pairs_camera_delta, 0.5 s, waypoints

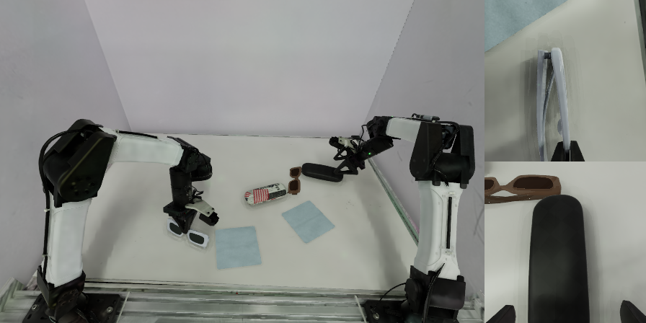R 368 13 895, -61 45 65, 31 -62 72, 77. L -170 201 698, 1 95 31, -39 29 -88, 3. Camera 656, 1 -76 -65

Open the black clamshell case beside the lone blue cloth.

R: position x=-9 y=+4 z=+6 rotation rx=+1.8 ry=-0.6 rz=-0.5 grip=+1 | L: rotation rx=+0.0 ry=+0.2 rz=+0.1 grip=+40
